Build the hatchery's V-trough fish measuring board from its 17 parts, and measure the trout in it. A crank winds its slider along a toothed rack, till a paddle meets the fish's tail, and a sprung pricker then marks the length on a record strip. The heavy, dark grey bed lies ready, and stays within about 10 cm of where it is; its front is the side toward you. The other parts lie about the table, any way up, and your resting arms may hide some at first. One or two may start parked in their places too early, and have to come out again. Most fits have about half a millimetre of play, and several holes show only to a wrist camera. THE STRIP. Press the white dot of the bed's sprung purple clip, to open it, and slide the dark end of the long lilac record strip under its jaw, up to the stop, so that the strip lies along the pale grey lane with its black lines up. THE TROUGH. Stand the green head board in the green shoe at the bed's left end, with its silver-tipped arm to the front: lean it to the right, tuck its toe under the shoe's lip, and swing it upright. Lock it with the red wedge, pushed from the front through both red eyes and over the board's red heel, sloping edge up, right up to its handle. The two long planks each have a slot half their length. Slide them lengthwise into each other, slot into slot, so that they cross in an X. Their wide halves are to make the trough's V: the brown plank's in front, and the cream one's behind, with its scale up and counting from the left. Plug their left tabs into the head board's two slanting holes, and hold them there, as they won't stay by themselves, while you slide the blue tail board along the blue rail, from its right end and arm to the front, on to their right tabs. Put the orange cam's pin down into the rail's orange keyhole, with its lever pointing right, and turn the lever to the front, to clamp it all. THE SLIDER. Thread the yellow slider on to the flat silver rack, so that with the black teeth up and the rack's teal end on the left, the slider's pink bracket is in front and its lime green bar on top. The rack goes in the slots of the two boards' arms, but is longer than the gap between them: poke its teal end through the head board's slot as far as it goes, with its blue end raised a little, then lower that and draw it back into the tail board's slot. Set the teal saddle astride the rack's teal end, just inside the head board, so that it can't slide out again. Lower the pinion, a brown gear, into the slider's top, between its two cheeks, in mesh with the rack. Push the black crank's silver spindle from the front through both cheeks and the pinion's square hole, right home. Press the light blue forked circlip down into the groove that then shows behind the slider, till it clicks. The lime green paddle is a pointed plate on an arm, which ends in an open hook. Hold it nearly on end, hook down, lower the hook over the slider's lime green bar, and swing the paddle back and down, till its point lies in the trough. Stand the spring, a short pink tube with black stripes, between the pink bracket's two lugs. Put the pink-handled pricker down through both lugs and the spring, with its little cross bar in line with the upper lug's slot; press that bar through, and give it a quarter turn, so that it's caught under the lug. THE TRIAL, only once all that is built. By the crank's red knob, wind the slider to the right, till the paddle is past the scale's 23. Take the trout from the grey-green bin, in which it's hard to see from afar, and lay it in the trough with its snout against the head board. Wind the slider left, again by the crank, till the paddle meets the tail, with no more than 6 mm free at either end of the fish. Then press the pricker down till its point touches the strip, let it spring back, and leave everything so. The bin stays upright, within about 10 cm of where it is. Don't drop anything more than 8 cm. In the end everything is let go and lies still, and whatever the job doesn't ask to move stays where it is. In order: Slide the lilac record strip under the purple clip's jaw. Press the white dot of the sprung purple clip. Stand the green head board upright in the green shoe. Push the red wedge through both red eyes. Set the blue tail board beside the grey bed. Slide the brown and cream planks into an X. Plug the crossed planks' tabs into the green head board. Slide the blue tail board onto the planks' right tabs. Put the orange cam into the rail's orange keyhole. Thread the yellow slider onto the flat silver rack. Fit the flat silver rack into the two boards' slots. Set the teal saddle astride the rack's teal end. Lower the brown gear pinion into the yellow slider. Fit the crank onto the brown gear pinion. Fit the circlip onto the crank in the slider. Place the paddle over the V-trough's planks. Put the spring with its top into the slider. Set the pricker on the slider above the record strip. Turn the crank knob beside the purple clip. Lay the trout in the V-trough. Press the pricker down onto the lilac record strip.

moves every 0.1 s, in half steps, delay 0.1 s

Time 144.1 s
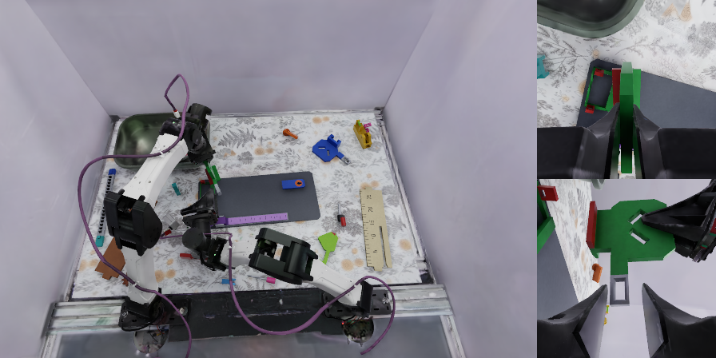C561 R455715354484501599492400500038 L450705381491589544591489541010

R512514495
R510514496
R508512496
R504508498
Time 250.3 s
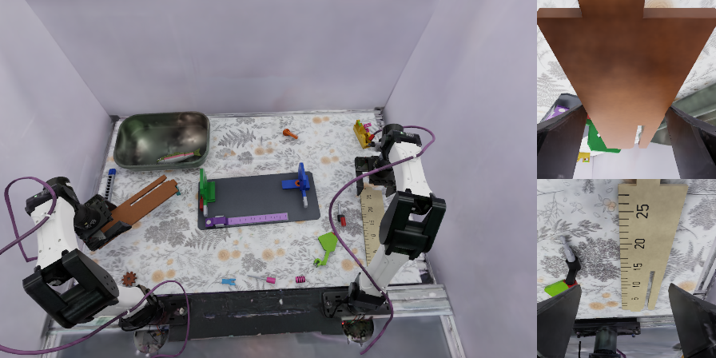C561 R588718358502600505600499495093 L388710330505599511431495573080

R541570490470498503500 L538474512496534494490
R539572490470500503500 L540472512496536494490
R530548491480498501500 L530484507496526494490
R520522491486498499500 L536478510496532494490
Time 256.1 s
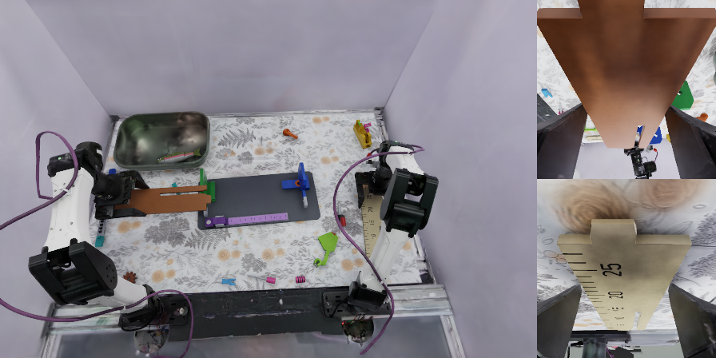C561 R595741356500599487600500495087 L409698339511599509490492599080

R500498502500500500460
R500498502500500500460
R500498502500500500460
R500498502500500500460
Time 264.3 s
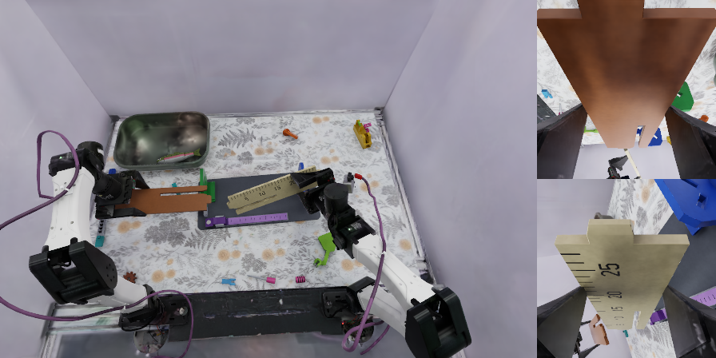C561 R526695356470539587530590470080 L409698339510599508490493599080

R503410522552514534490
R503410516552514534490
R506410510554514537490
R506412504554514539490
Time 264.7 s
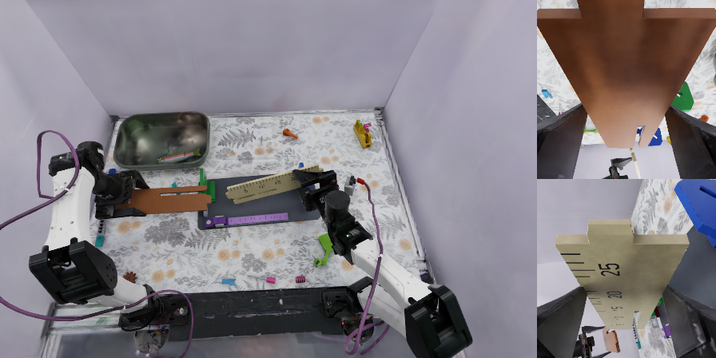C561 R527692357472525593522596481080 L409698339510599508490493599080

R510418498554514541490
R512428491554516543490
R515434481556516545490
R503446478546512536490
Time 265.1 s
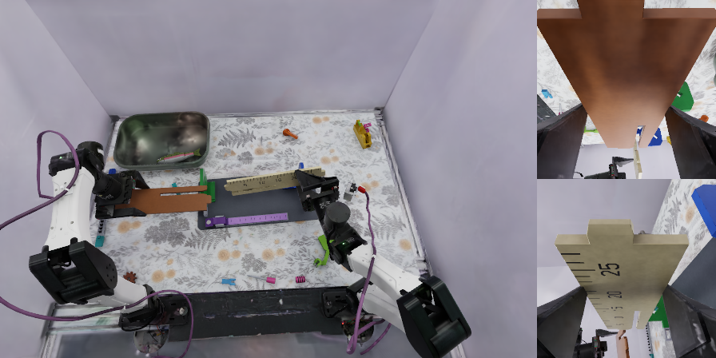C561 R527692356476509597511599493080 L409698339510599508490493599080

R495448480539508530490
R491442484531504525490
R493446486527504521490
R497460486521502517490
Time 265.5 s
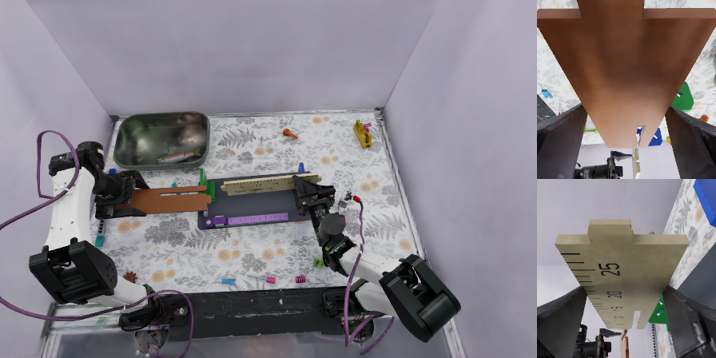C561 R525693354478501597506600501080 L409698339510599508490493599080

R497470488517502515490
R497474488515502513490
R496474490515502513490
R497474488513500513490
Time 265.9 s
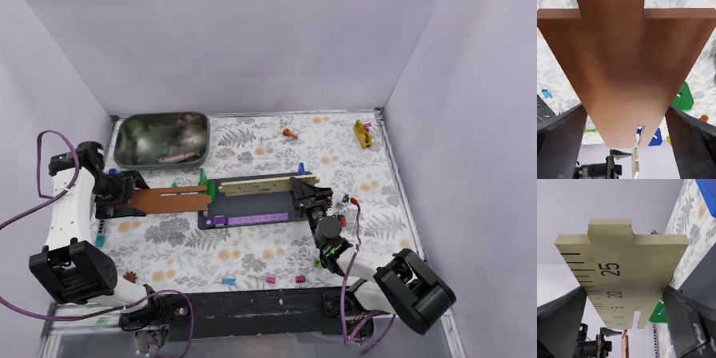C561 R523695353478500597506600502080 L409698339510599508490493599080

R498476490513500513490
R500472490513500513490
R500468492515502513490
R504464492515502513490
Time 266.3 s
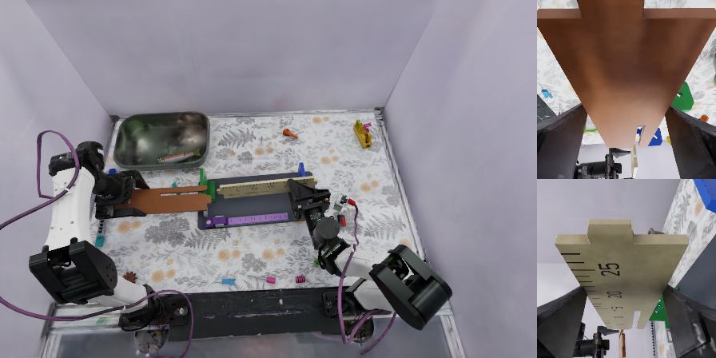C561 R522696353477501597506600501080 L409698339510599508490493599080

R504462492515502515490
R506462492515502515490
R506462492515500513490
R504462494515500513490
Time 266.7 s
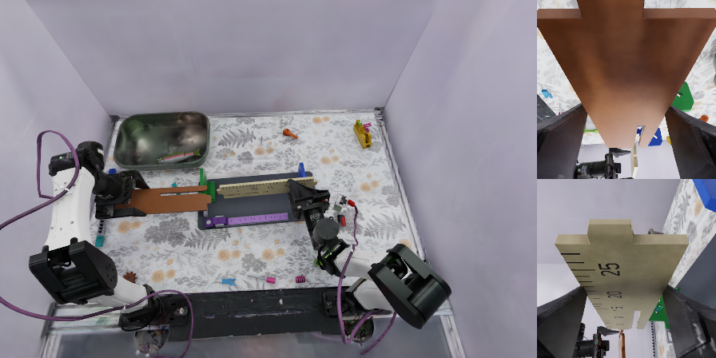C561 R522696352478500598506600501080 L409698339510599508490493599080

R502464496513500513490
R502466498512500511490
R502474498510500508490
R500480498508500506490
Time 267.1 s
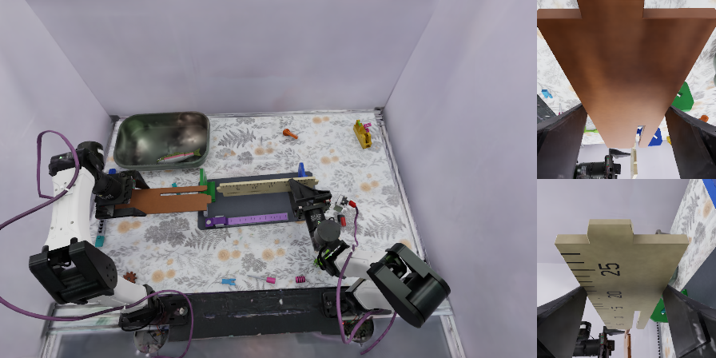C561 R522694352478496598503600505080 L409698339510599508490493599080

R500486498504500504490
R500494498
hold
hold
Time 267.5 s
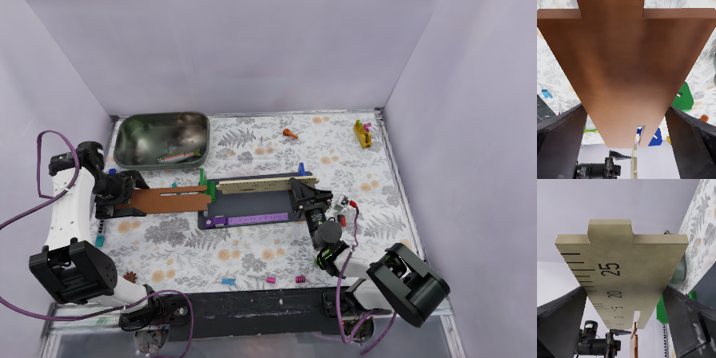C561 R523692352478492597500600508080 L409698339510599508490493599080

R494500500500500500490 L508498500502500498490
R490498500502502502490 L518496503504500496490
R480502499 L526498503
R476506501500502500490 L532498501
R482502503 L528498501
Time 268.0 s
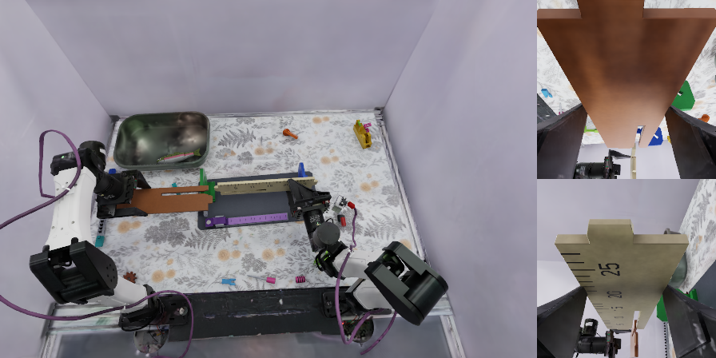C561 R521693351478493597500600507080 L410698339510599508491493599080

R484490505 L526498497
R484482509504504502490 L524498495
R482482509 L522498495
R478484509 L522498495
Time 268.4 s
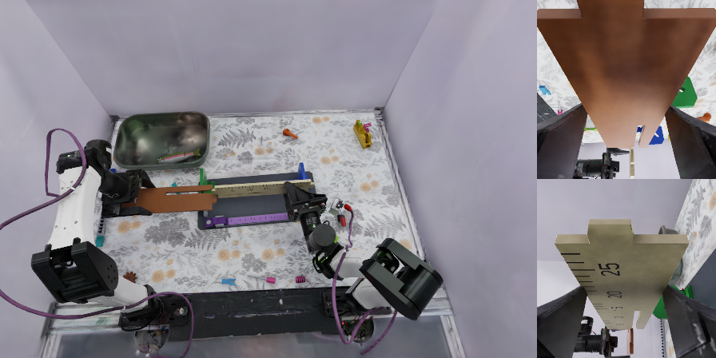C561 R519694350478494597501600506080 L413698340510599508491493599080

R478486509504500502490 L522498495
R476488509 L524500493
R480486509 L520500493
R482484507 L516498491
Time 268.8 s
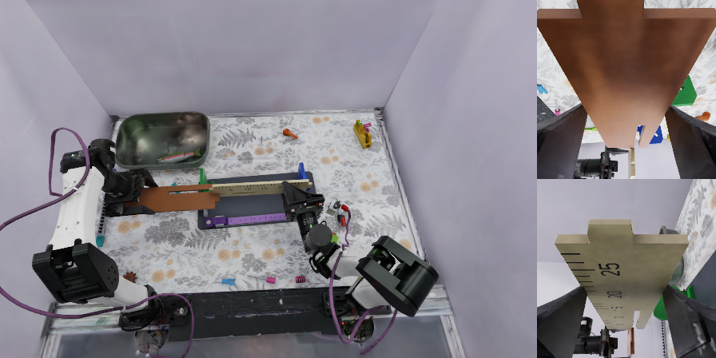C561 R517694350480494598501600506080 L415698341510599509490492599080

R482482505504496500490 L515498489
R480482505504496500490 L515500489
R480482505504496500490 L515500489
R480482505504496500490 L515500489
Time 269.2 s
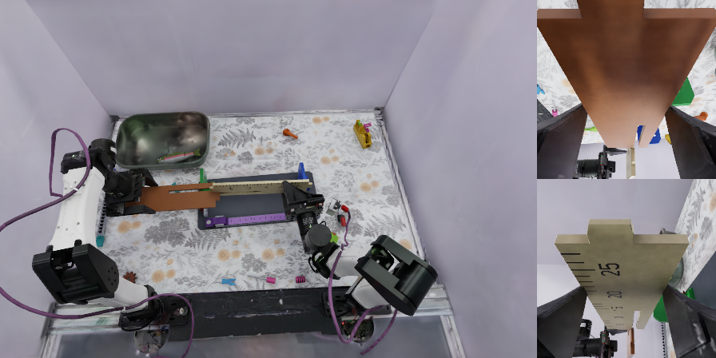C561 R518694350481494598501600506080 L415698341509599510489491599080

R482484505504494500490 L515498489
R482488503504494502490 L515500487498506496490
R484492499502494502490 L515502487494508496490
R486492497502494504490 L517504487494508494490
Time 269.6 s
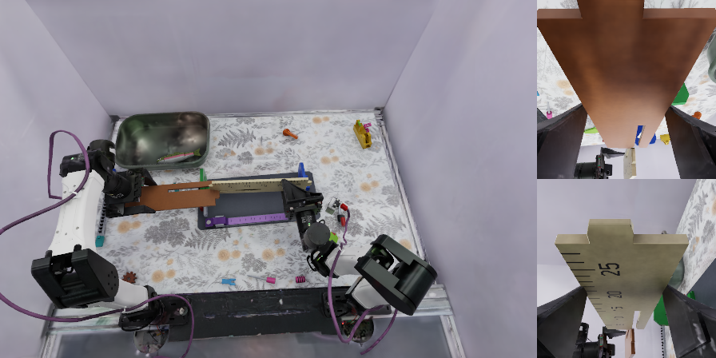C561 R517693351482494598502600507080 L415697341508599513487488598080

R488490495502494504490 L519502487494508492490
R490490496502494504490 L519502487494508492490
R490490496502494504490 L519502489494508494490
R490490496502494504490 L519502489494508494490
R490490496502494504490 L517502489494508494490
R490490496502494504490 L517502489494508494490
R488490495502494504490 L517500489494508492490
R488490495502494504490 L517502489494508492490
R490490496502494504490 L517502489494508494490
R494490496502492504490 L511500486494508492490
R498490498502492504490 L507500484494508492490
R500490498502492504490 L505500484494510492490
R504490498502492504490 L501500486494508492490
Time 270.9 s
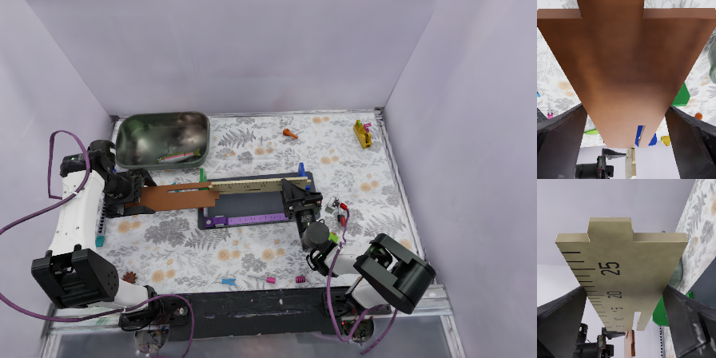C561 R517694352482494598503600507080 L415697341507599512488489599080

R510490496502494504490 L497500486494506492490
R516490497502496504490 L491500488494504492490
R518492497 L492500492494502492490
R518496497 L492500494496502494490
